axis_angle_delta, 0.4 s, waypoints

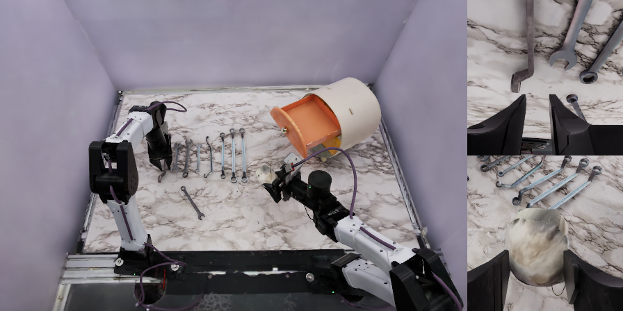R 267 -78 139, 61 75 -24, 78 -63 1, 54. L 335 304 57, 0 1 -100, 28 -96 -1, 27. Camera -150 -16 954, 52 7 -85, 9 -100 -3

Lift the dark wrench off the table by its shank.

right position: 0.0 0.0 0.0; rotation: -0.37 0.85 -0.38 0.1; gripper: 4.9
left position: -13.8 -13.3 1.7; rotation: -0.04 -0.02 1.00 23.1; gripper: 2.7
